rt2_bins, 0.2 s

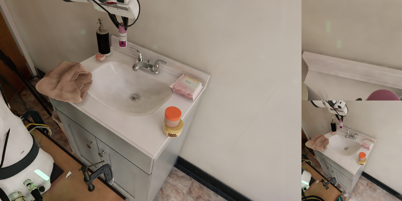R 621 125 192, 46 9 -88, 19 -98 0, 36. Camera -25 -419 534, 63 34 -70, 54 -84 7

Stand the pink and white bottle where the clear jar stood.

0 128 128 128 128 128 128 178
